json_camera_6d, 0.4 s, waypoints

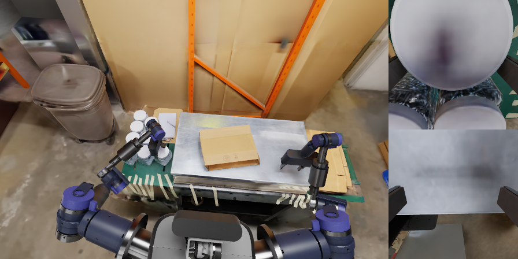R 536 214 1201, -1 54 84, 99 10 -5, 90. L -231 136 1388, -2 54 84, -18 83 -53, 90. Camera 1360, 2 -53 -85
{"right": {"position": [0.536, 0.214, 1.201], "rotation": [0.109, -0.839, 0.533, 0.994, 0.097, -0.050], "gripper": 0.090}, "left": {"position": [-0.231, 0.136, 1.388], "rotation": [0.984, 0.162, -0.075, -0.176, 0.828, -0.532], "gripper": 0.090}}

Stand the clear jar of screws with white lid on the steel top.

{"right": {"position": [0.536, 0.214, 1.201], "rotation": [0.110, -0.839, 0.534, 0.994, 0.097, -0.051], "gripper": 0.090}, "left": {"position": [-0.227, 0.137, 1.389], "rotation": [0.985, 0.156, -0.074, -0.172, 0.830, -0.531], "gripper": 0.089}}
